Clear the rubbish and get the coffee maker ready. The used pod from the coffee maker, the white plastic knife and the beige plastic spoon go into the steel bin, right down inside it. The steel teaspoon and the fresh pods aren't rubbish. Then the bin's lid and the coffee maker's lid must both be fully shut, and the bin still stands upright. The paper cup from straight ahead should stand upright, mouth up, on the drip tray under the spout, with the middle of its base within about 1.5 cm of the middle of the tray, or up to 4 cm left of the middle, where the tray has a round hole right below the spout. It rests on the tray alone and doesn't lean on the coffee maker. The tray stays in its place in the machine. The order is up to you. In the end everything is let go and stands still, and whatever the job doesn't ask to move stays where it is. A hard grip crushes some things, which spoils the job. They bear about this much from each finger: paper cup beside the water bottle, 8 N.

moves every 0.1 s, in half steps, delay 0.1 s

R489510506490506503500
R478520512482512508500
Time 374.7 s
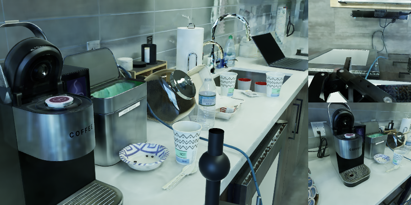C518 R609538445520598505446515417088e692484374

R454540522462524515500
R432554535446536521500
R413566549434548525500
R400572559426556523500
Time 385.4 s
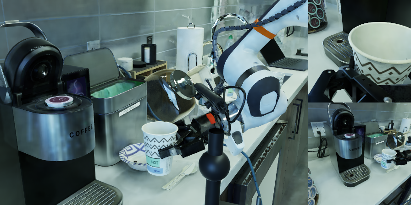C518 R495589431407528476476502597076e622481414

R375520388503496488500
R381528401502496490500
R389530413502498490500
R408532439502500490500
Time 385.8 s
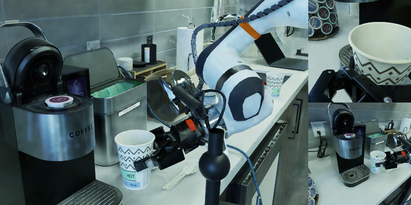C518 R482588413409531473472502596076e616483410

R426530459501502492500
R445526482503502493500
R461524495502502494500
R471520503502502494500
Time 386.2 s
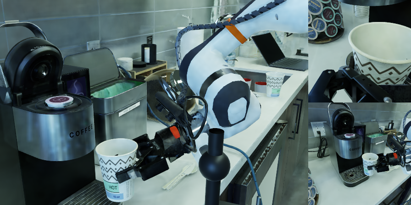C518 R474589406410532472471503596076e611487409

R475518503
R478518502
R480518502
R481516499
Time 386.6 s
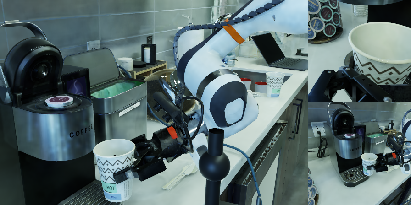C518 R473590406410533472472502596076e610487409

R486512497
R491506496
R496502500
hold
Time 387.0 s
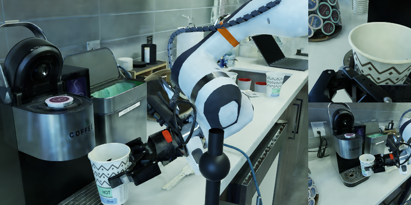C518 R471592405410535473472502596076e607489409

R502496505
R505496504
R504496500
R505496498
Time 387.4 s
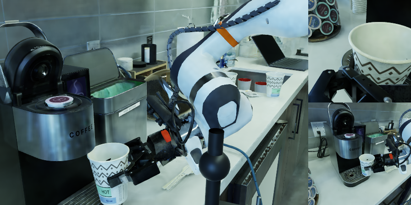C518 R470592406410535473472502596076e607489409

R503496497
R505496498
R505496498
R504496500
R504496500
R504496500
R504498500
R505498498
R505500498
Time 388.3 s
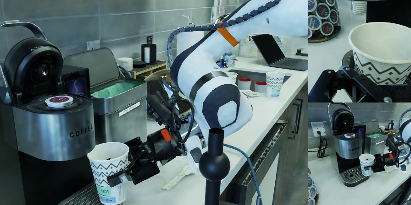C518 R470592406410535473472503596076e607489409

R505500498
R505500498
hold
hold
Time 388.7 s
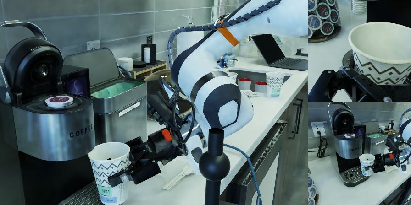C518 R471592406410535473472503596076e607489409

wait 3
R478502491500498504500
R455502484500498506500
R434502477501496509500
R416508478501496509500
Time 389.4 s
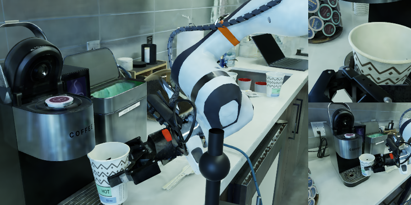C518 R470591404410534472471503596076e607489409

R411516481501496509500
R413522486501498507500
R416524489501498507500
R418524490501498507500
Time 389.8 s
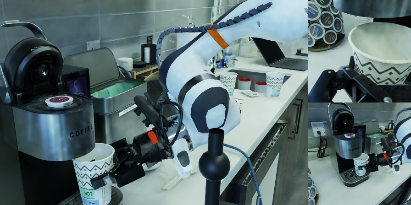C518 R461590401410531470469502595076e602493408

R429526493502498505500
R441530497
R456534501
R466536503
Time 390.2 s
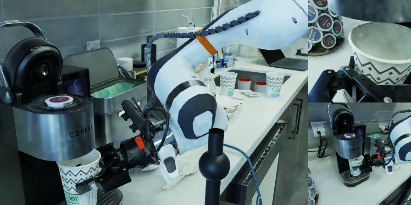C518 R455591399409529469468501595076e598498408

R472536506
R474532505503500499500
R476526505
R476520505
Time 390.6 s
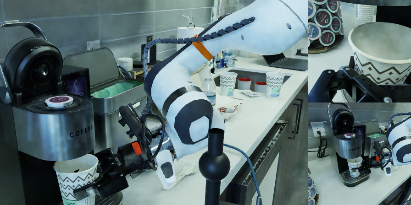C518 R454595399410529469468502595076e596500408

R480516507502502501512
R482514506502502501512
R482514506502502501510
R482514506
